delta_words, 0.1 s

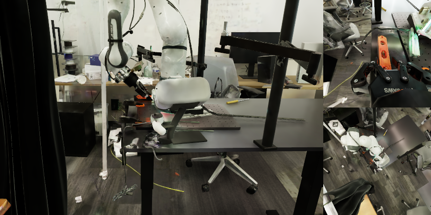R -62 392 1344, 72 69 3, 3 1 -100, 52. Camera 435, 0 32 95, 100 0 0

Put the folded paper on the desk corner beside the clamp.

R left 4 up 3 near 7 tipnear 2 cw 1 open 6
